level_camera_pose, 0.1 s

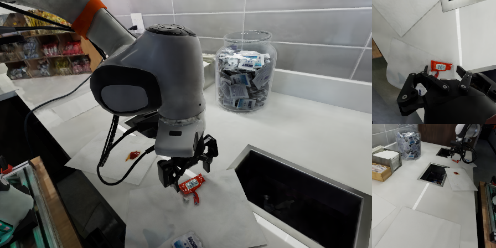R -27 387 285, 0 100 -1, 83 1 55, 89. Camera 408, -7 59 80, 99 11 0
R493597321500600499583501555089

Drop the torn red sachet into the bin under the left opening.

R494597320500600500585500552089
